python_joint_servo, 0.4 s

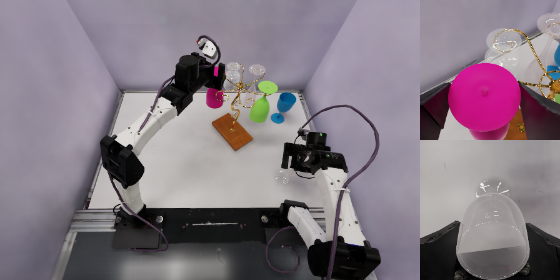R joints -10 52 48 -57 0 1, 189 -339 141, 47 -8 -88, -19 -98 -1, 71. L joints -33 109 108 -6 1 0, 494 -17 366, 83 -54 -12, -55 -84 0, 75. Camera -110 10 853, 51 0 -86, 0 -100 0
right.servo_j([-0.173, 0.916, 0.838, -1.001, 0.003, 0.022])
right.gripper.move(0.071)
left.servo_j([-0.574, 1.901, 1.887, -0.101, 0.009, -0.006])
left.gripper.move(0.075)

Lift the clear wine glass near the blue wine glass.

right.servo_j([-0.168, 0.919, 0.870, -1.029, 0.001, 0.019])
right.gripper.move(0.054)
left.servo_j([-0.574, 1.901, 1.873, -0.095, 0.007, -0.005])
left.gripper.move(0.062)
